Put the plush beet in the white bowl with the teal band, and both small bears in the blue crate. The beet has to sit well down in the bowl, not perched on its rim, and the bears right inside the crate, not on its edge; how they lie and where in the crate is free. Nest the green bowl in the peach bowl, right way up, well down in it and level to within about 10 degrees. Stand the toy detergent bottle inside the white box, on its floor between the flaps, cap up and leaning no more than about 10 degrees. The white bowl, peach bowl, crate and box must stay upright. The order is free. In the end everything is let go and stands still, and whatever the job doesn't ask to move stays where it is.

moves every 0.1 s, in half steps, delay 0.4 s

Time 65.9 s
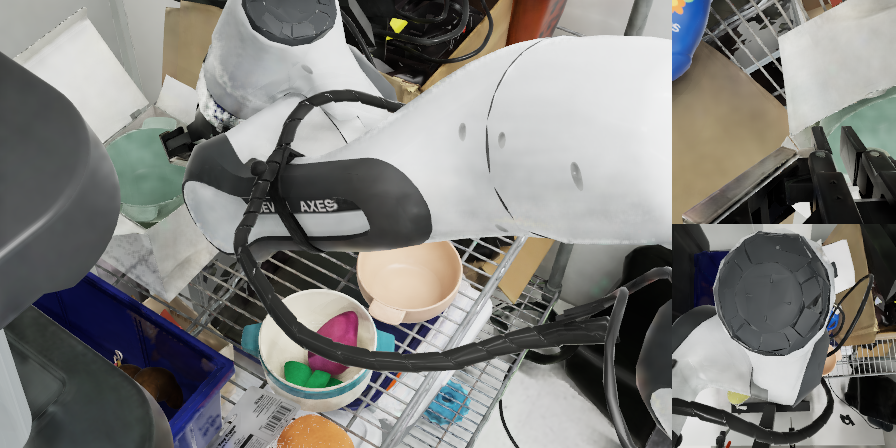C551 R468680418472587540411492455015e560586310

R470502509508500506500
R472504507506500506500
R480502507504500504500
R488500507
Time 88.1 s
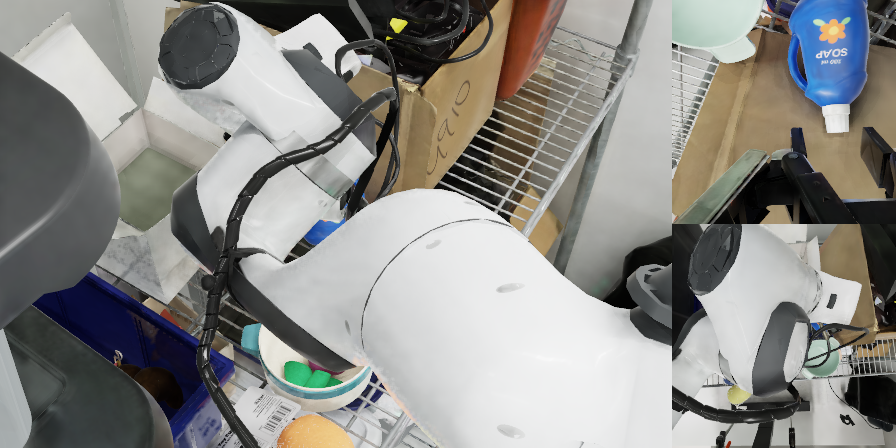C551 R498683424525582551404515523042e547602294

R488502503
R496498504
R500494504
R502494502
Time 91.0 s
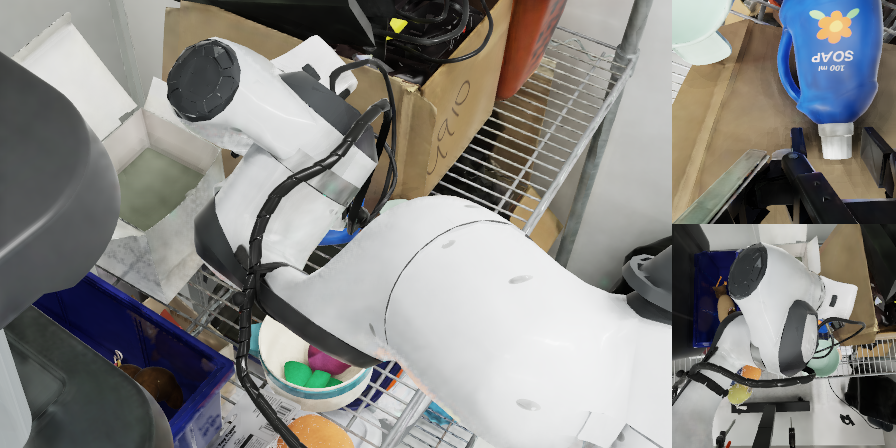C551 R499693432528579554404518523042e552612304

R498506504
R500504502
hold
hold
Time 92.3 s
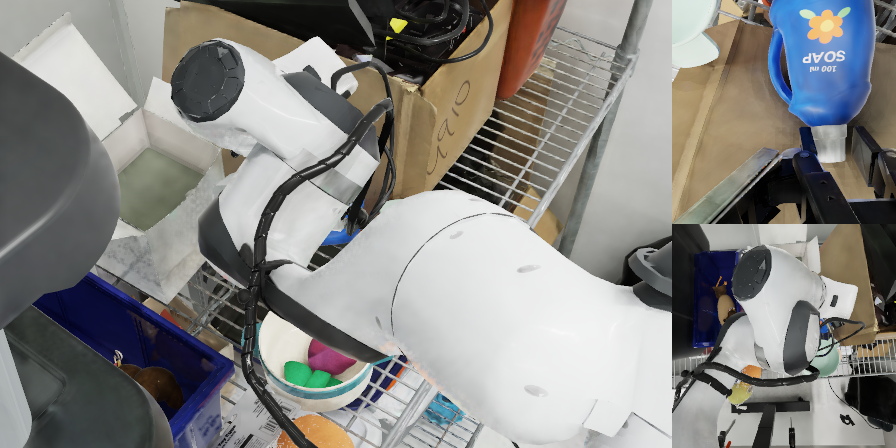C551 R498694433526580554404516522026e553613305

R500504502500500498480
R500504500
R502504500
R504504498
R504504498
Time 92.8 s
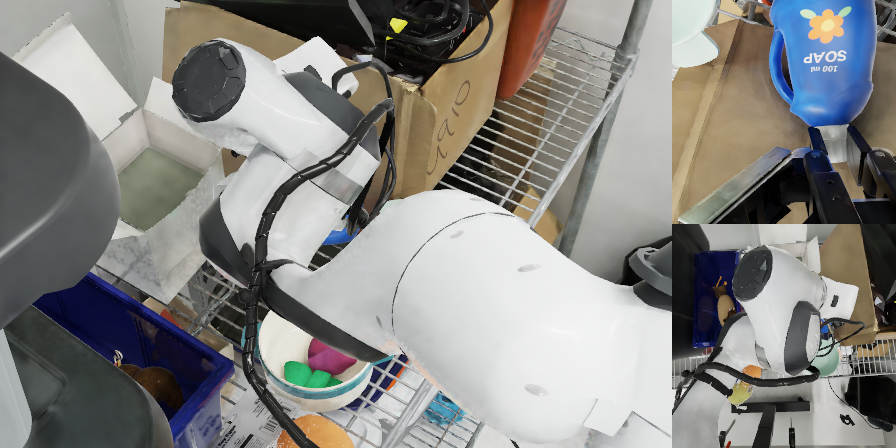C551 R498694433525580555404515522020e553613305

R504504498
R504504498
R504504498
R504504498
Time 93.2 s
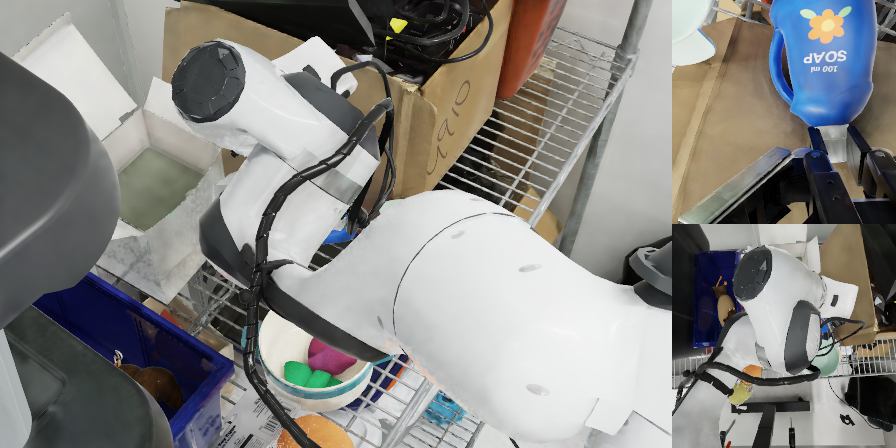C551 R498694434525580555404515522020e553613306

R504502498
R504502498
R504502498
R504502498
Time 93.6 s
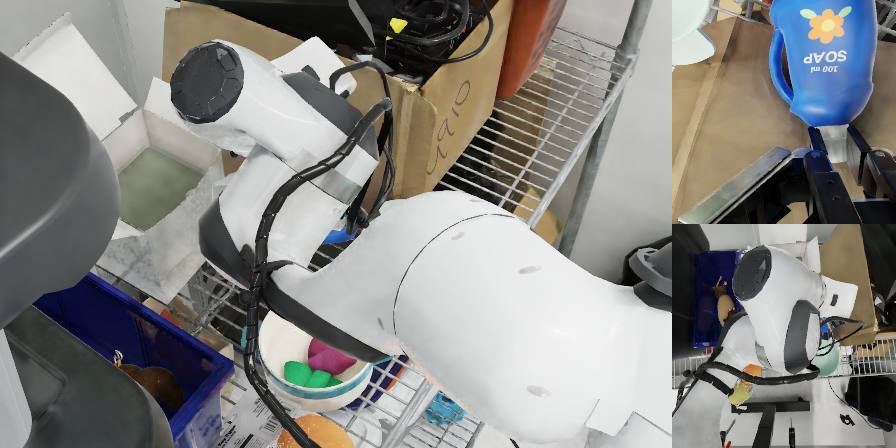C551 R498694434526579555404516522020e553614306

R504502498
R502502498
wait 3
R500488494
R498476490
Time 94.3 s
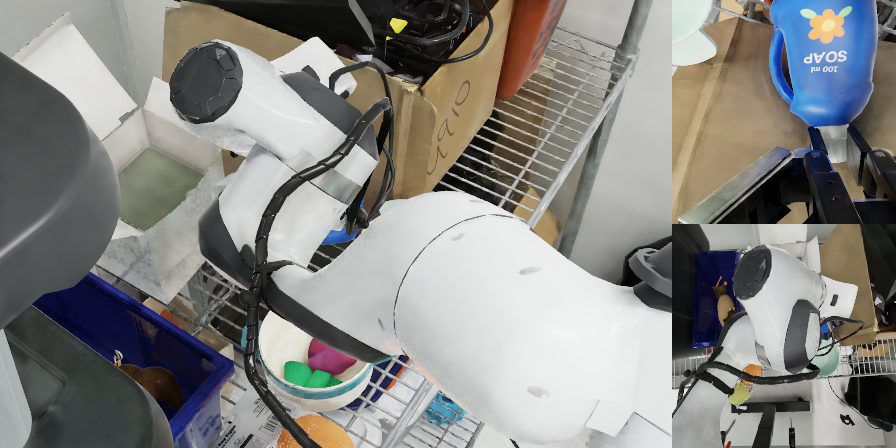C551 R498695434526579555404516523020e553613306

R491448482502492502490
R487420475506486504490
R474388465515468511490
R468364457521452515490
R472356445523442519490
R481360435523438517490
R477374427523434517490
R468390421521432517490
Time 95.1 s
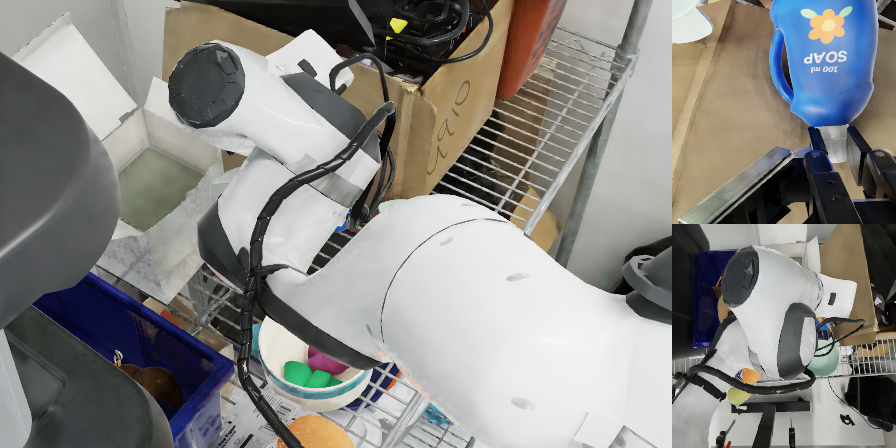C551 R494688434520576561402513515020e550608301

R450402418523432519490
R432406419525430519490
R414408424527430519490
R403408430529428519490
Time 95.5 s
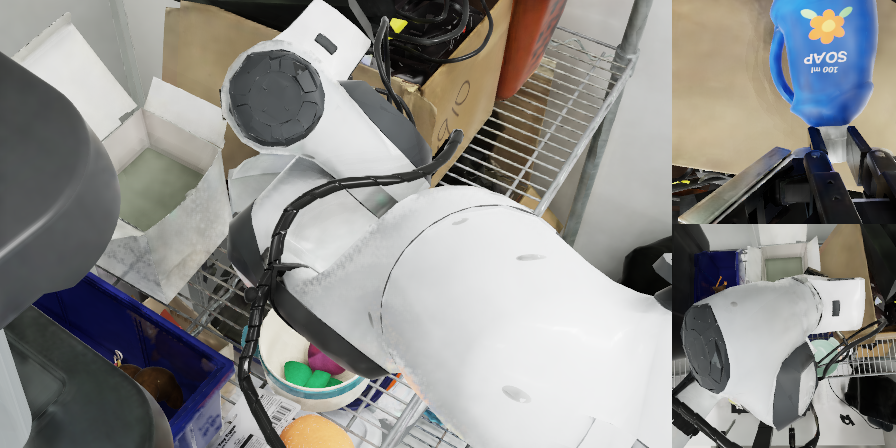C551 R487670431493567574401505487020e548593290

R395414445529436517490
R390424457529442517490
R379446477523460513490
R366466492516474509490
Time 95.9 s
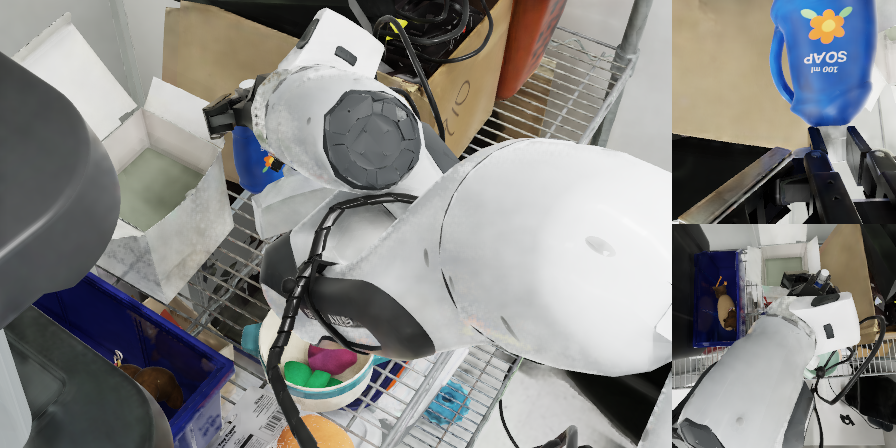C551 R477662422463556574410500456020e553581294

R376478504514484507490
R388492505510488504490
R422492504510492504490
R450486504508494504490
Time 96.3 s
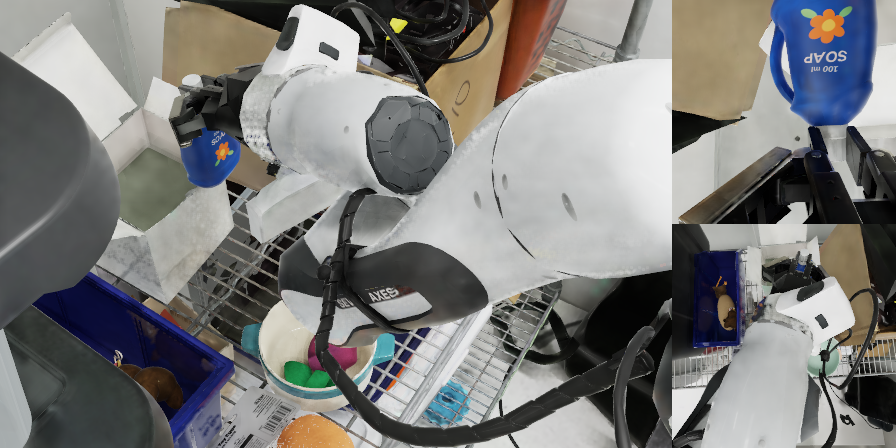C551 R463656418444547568423499437020e559581305

R468478503508496506490
R480474503506496504490
R484472501506496504490
R486472497506496504490
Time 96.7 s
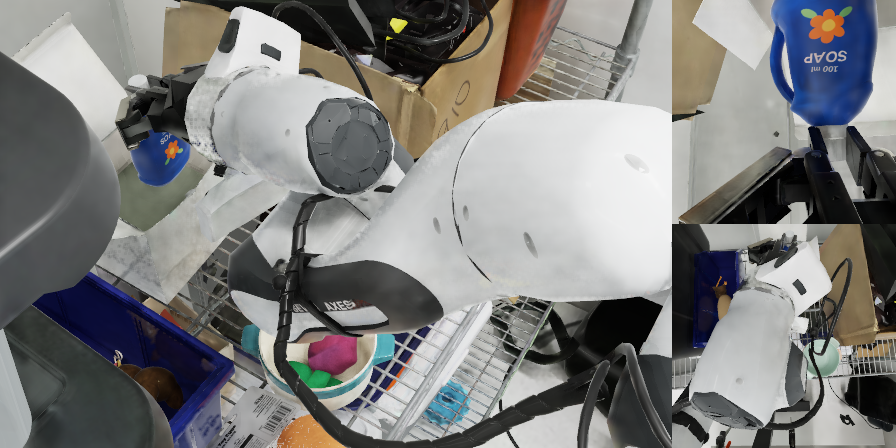C551 R451658419440546566426500433020e557590307

R486478495504496502490
R492486492
R496494492
R500498494
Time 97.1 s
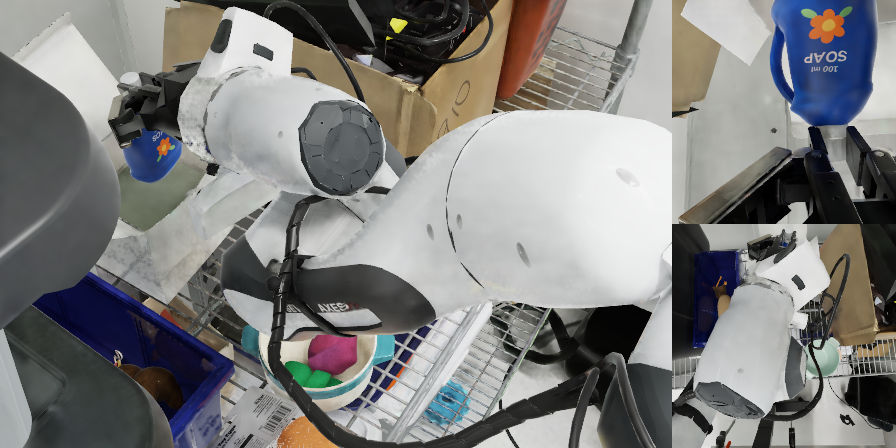C551 R449657420440544566426500433020e556593307

R502498496
R504498498
R504498500
R504496500
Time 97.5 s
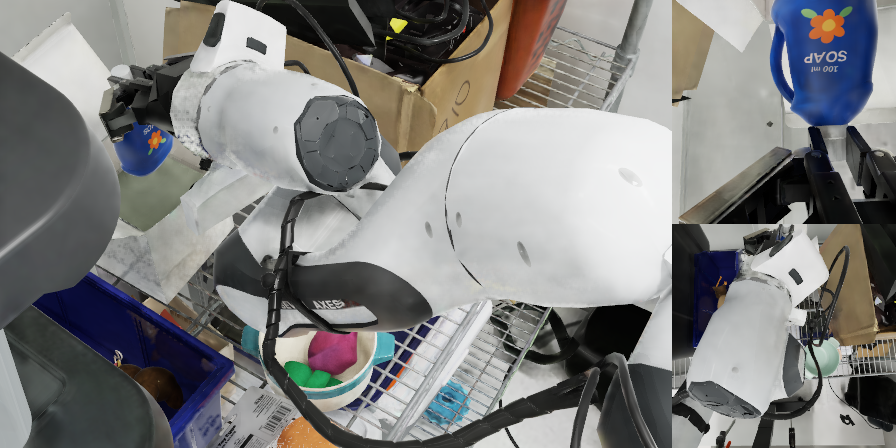C551 R447655420438543566427500432020e556593307

R504496500
R504498498
hold
hold
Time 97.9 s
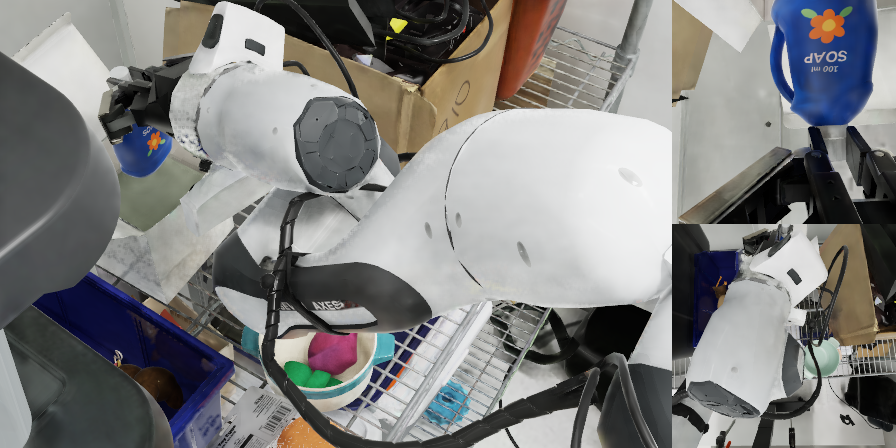C551 R447655419438543566427501432020e556593307

hold
hold
hold
hold
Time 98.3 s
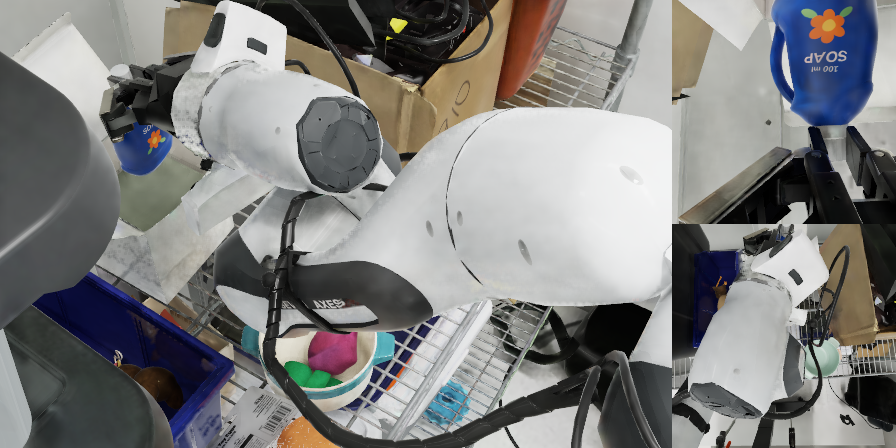C551 R447655419438542566427500431020e557593308

hold
hold
hold
hold
hold
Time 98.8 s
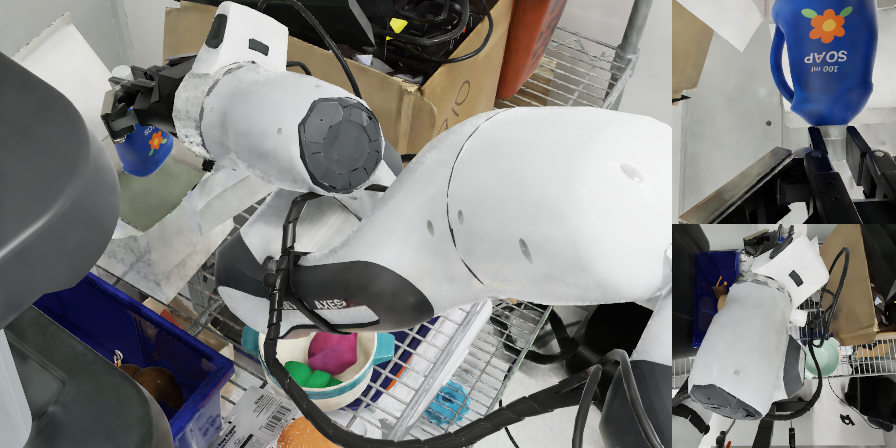C551 R448655419438542566427500432020e557592308

hold
R496526498502500502490
R496548496504500504490
R496548496
R494556500506502506490
R492554504506502506490
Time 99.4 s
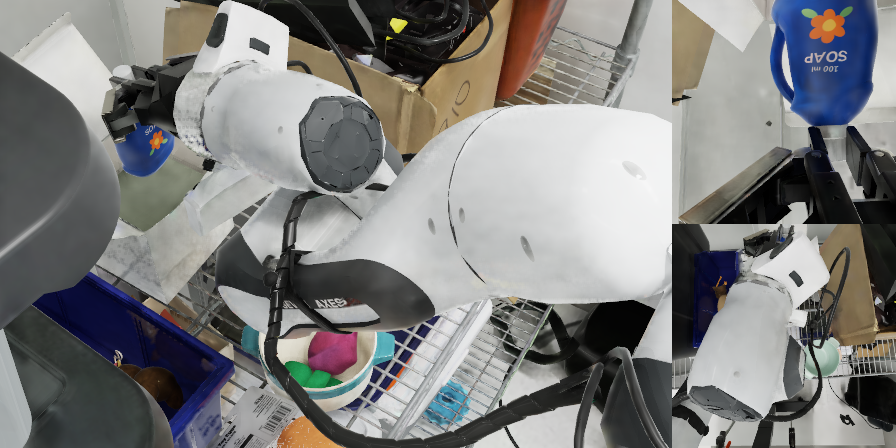C551 R448655419438543566427500432020e557592307

R490546506506502506490
R484534507506500506490
R484526509506500506490
R484520509506500506490
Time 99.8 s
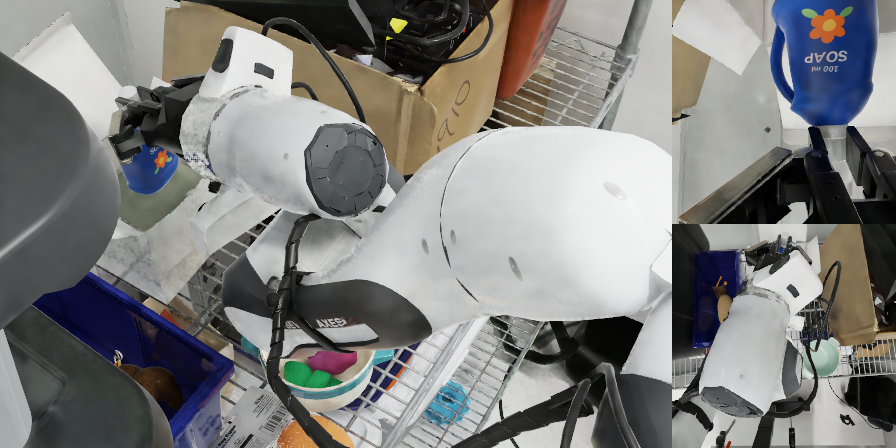C551 R449661418438543566427500431020e556595307

R484520511506502506490
R484520509504502506490
R484522507504500506490
R484524505504500506490
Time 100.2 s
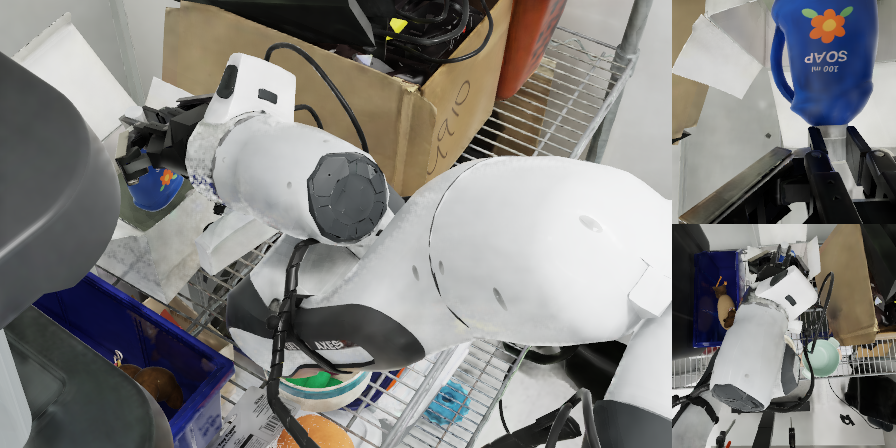C551 R449667417438542566427501431020e555599307

R484520507504500506490
R486512509504500506490
R486506509504500506490
R486506509504500506490
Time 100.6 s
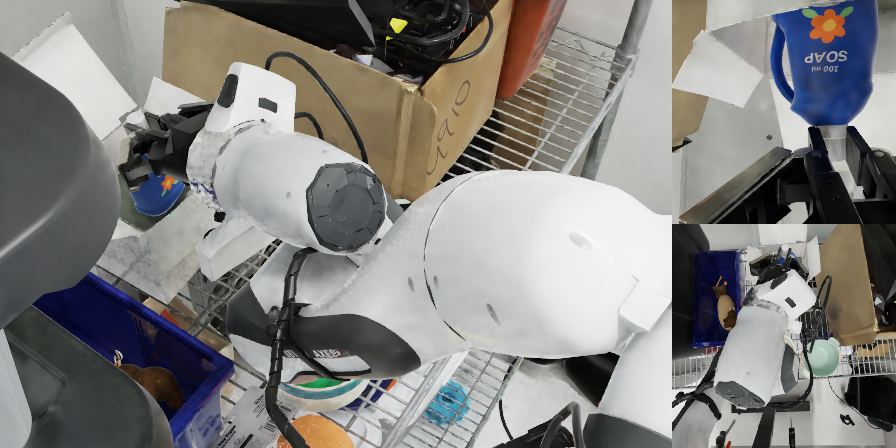C551 R449670417438542567427501432020e554602307

R488506509504500506490
R488506509504502506490
R488506507502500506490
R488506501
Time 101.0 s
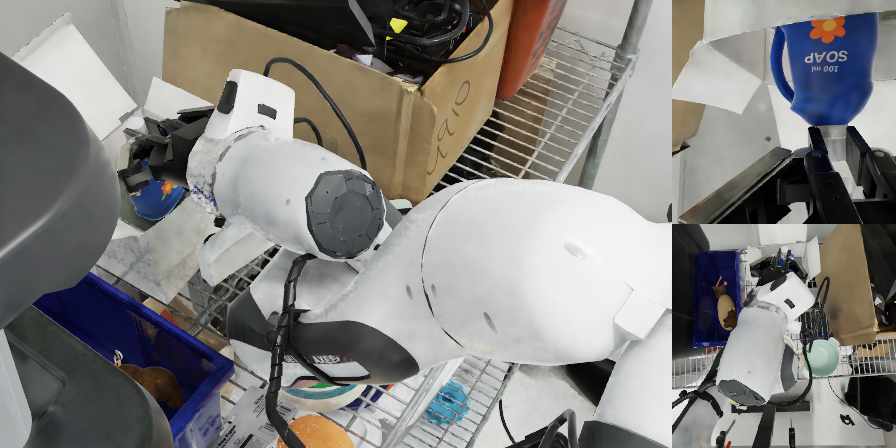C551 R448671417438542567427501431020e554604307

R488504497
R492504496
R496504496
R500504498
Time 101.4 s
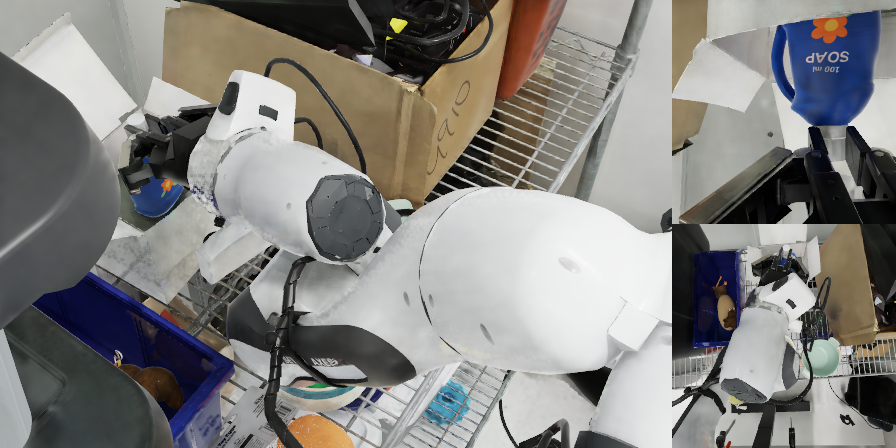C551 R448671419438540568427502432020e554606307

R502504498
R502504498
R502504498
R502504498
